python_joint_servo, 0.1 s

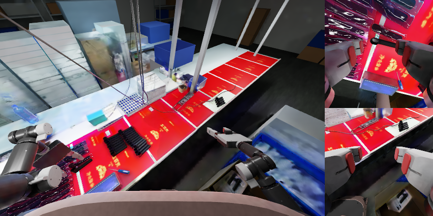R joints -108 91 -111 111 -27 -48 -154, 543 -416 202, 76 -1 -65, -1 -100 -1, 106. L joints -110 -80 69 -70 -2 92 -37, 315 637 87, 0 1 -100, 85 -53 -1, 106. Torso joints 235. Base. Camera 79 2 940, 69 0 -73, 0 -100 0
right.servo_j([-1.887, 1.588, -1.940, 1.932, -0.478, -0.840, -2.691])
right.gripper.move(0.106)
left.servo_j([-1.918, -1.388, 1.211, -1.218, -0.035, 1.605, -0.648])
left.gripper.move(0.106)
torso.move(0.235)
base.move(0.000, 0.000, 0.000)

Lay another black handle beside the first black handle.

left.servo_j([-1.910, -1.419, 1.345, -1.237, -0.051, 1.596, -0.746])
